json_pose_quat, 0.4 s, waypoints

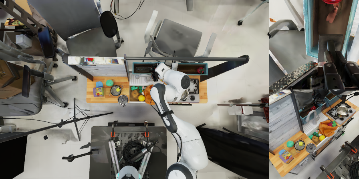R 769 -124 381, 37 43 -82, -91 -2 -42, 11. Camera 528 -16 1308, 10 0 -99, 4 -100 0
{"arm": {"position": [0.769, -0.124, 0.381], "rotation": [0.296, -0.714, 0.635, 0.002], "gripper": 0.011}}

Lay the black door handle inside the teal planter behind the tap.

{"arm": {"position": [0.793, -0.119, 0.357], "rotation": [0.272, -0.719, 0.639, 0.021], "gripper": 0.000}}
